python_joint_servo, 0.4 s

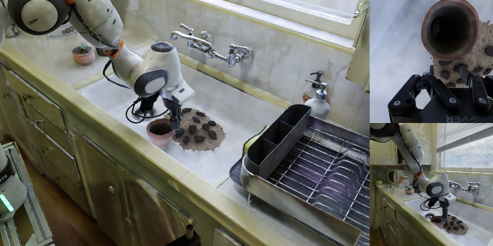R joints -13 28 10 -123 -7 162 38, 611 -20 117, 17 3 -98, 58 80 13, 53. Camera 91 -843 918, 43 64 -63, 83 -56 0
arm.servo_j([-0.226, 0.494, 0.173, -2.142, -0.116, 2.822, 0.666])
arm.gripper.move(0.053)

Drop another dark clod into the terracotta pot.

arm.servo_j([-0.455, 0.703, 0.336, -1.905, 0.139, 2.785, 0.310])
arm.gripper.move(0.052)
